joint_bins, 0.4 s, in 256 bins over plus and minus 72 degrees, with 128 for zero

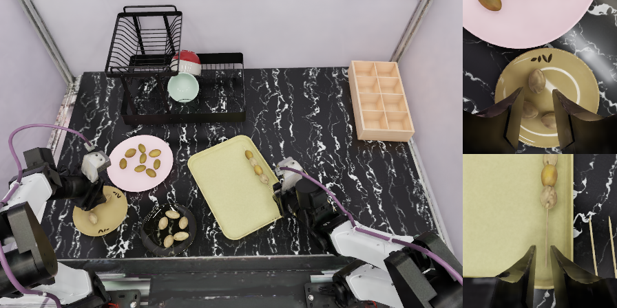R joints 28 68 13 24 0 0, 266 -161 58, 76 41 -51, 48 -88 0, 17. L joints 21 86 46 -33 36 61, 288 337 62, 44 -47 -77, -72 -69 1, 34. Camera -151 -25 956, 53 -1 -85, -4 -100 -1

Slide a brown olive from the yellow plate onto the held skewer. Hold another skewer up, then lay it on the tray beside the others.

93 120 150 63 111 95 49 128 128 128 128 128 128 101
